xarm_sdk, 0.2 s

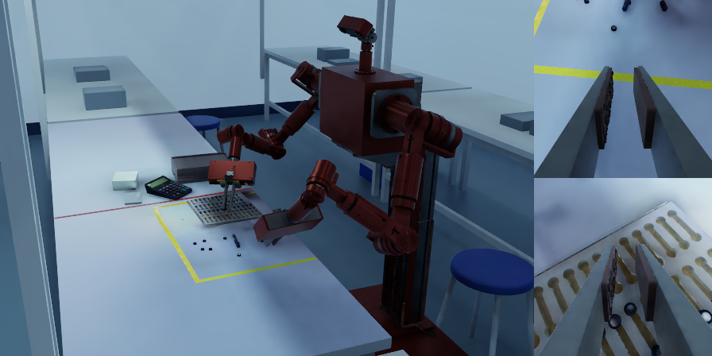R 422 -157 38, 34 62 -70, 86 -50 -3, 14. L 431 296 117, 10 -70 -71, -99 -14 0, 15. Camera 944 1676 839, -32 -88 -34, -94 34 0
right.set_servo_cartesian([422.1, -156.7, 37.9, -177.3, -45.1, 58.0])
right.set_gripper_position(127)
left.set_servo_cartesian([430.6, 295.7, 116.6, -179.6, -45.0, -82.1])
left.set_gripper_position(134)

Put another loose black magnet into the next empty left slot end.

right.set_servo_cartesian([456.0, -69.4, 31.8, -176.3, -45.3, 53.7])
right.set_gripper_position(133)
left.set_servo_cartesian([430.6, 295.7, 116.4, -179.6, -44.9, -82.1])
left.set_gripper_position(135)
